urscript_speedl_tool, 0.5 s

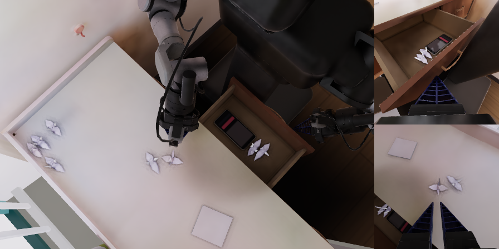R -37 1177 204, -8 81 -58, -99 -1 13, 19. L 388 1301 269, -79 61 -2, -2 0 100, 0. Camera 1250, 0 98 21, 100 0 0

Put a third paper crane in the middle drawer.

speedl(in_tool([0.012, 0.010, 0.004, -0.02, -0.01, 0.03]), a=5) # right
rq_move(206) # right
speedl(in_tool([0.000, 0.000, 0.000, 0.00, 0.00, 0.00]), a=5) # left
rq_move(255) # left
